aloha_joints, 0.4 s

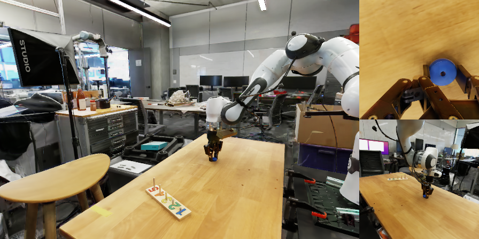R joints -51 48 40 -109 -46 140 34, 594 -130 13, -1 1 -100, 31 95 0, 38. Camera 251 809 441, 50 -84 -20, -86 -51 -1
[-0.894, 0.840, 0.695, -1.899, -0.806, 2.435, 0.595, 0.45]

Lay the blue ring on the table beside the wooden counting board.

[-0.891, 0.835, 0.689, -1.906, -0.819, 2.448, 0.621, 0.00]
